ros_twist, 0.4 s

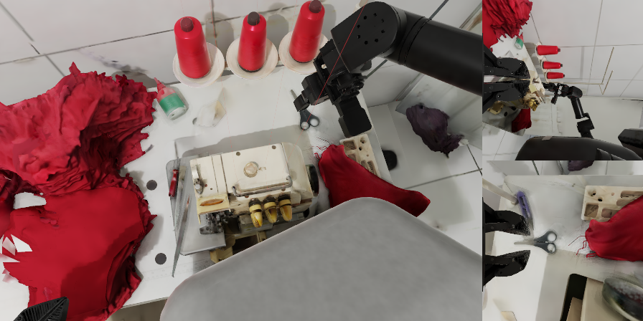R 506 -209 57, 17 3 -98, -21 98 0, 28. L 148 291 324, 64 -76 -9, -77 -64 0, 0. Camera 148 31 856, 29 -6 -95, -19 -98 0

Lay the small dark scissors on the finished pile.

right_twist: {linear: {x: 0.008, y: 0.001, z: -0.044}, angular: {x: 0.01, y: -0.02, z: 0.00}}
right_gripper: {position: 0.038}
left_twist: {linear: {x: 0.000, y: 0.000, z: 0.000}, angular: {x: 0.00, y: 0.00, z: 0.00}}
left_gripper: {position: 0.000}
